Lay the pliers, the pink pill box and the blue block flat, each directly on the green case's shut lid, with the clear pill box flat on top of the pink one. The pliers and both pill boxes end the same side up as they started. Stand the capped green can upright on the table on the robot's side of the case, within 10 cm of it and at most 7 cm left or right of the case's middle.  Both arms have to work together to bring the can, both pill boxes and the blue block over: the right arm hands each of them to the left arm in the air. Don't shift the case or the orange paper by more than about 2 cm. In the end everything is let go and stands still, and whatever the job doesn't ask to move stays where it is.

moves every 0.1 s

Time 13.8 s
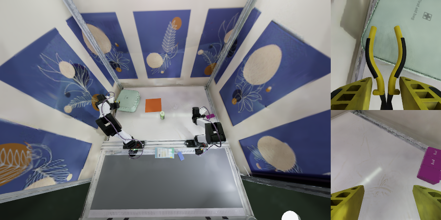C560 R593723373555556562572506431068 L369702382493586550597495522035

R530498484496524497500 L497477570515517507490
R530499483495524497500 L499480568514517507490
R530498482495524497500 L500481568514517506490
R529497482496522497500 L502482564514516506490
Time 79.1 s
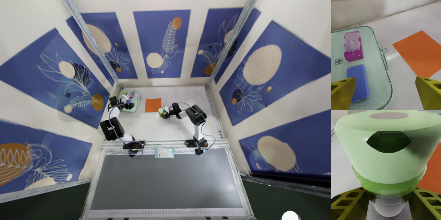C560 R485721369406534506507502600050 L409698393538558572588500453081

R495471515500491502490 L552498492499532499500
R494475518501492503490 L552502490498532499500
R494482518500493502490 L551502488497532499500
R493490519498494501490 L551501487498532498500
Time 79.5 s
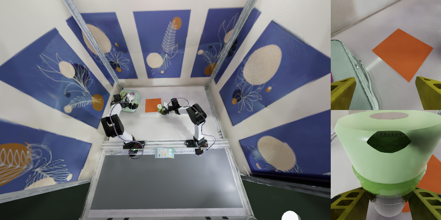C560 R482714377405532504504498600050 L423699393557559558571501429081

R493496518497494500490 L551500486498531498500
R491497518496494500490 L551500485497531498500
R490494518497494501490 L551500484497531498500
R487493514498495502490 L550499483496531497500
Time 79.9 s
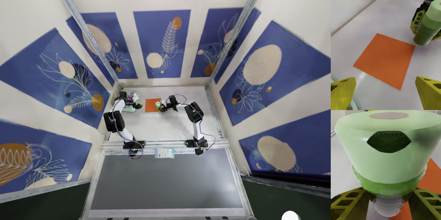C560 R477714384406533502502499600050 L437700392570560539547503412081

R486494510498495502490 L548500481496531497500
R486495504497495501490 L549500480495530497500
R487496501497496501490 L549500479494530497500
R491495496497496501490 L550500479494527497500
